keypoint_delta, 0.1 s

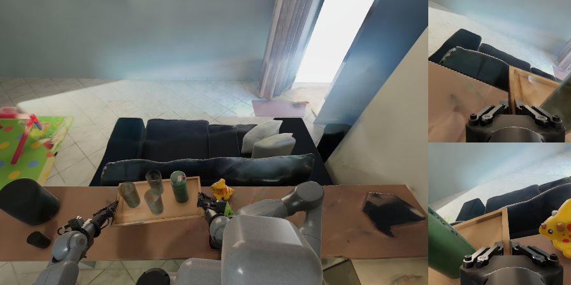R -44 951 483, -34 54 77, 91 40 11, 13. L -451 945 428, 10 53 84, 91 -39 14, 12. Camera 1104, 2 75 66, 100 -3 0

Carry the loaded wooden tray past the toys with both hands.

R491507498509502502484491499 L500511492490505498513496501
